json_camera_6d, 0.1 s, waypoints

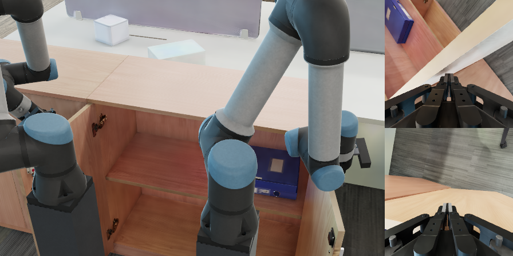R 448 169 1497, 15 64 75, -1 76 -65, 1. L -496 15 1734, 50 52 69, -71 71 -2, 1. Camera 1336, 0 -83 -55
{"right": {"position": [0.448, 0.169, 1.497], "rotation": [0.989, -0.084, -0.120, -0.014, 0.763, -0.646], "gripper": 0.001}, "left": {"position": [-0.496, 0.015, 1.734], "rotation": [0.503, 0.477, -0.720, -0.706, 0.708, -0.024], "gripper": 0.001}}

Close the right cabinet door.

{"right": {"position": [0.442, 0.170, 1.499], "rotation": [0.990, -0.082, -0.112, -0.009, 0.764, -0.645], "gripper": 0.000}, "left": {"position": [-0.487, 0.016, 1.728], "rotation": [0.492, 0.484, -0.723, -0.713, 0.701, -0.015], "gripper": 0.000}}
